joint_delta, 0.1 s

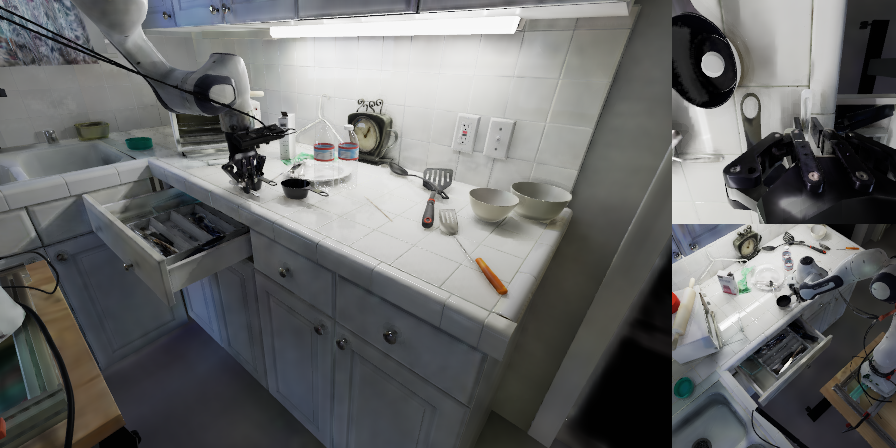R joints -14 22 18 -118 -12 142 -79, 606 34 252, 7 0 -100, -100 -2 -7, 14. Camera 127 -760 605, 65 60 -46, 69 -73 1

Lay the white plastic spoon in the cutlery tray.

R494457509489519473480486
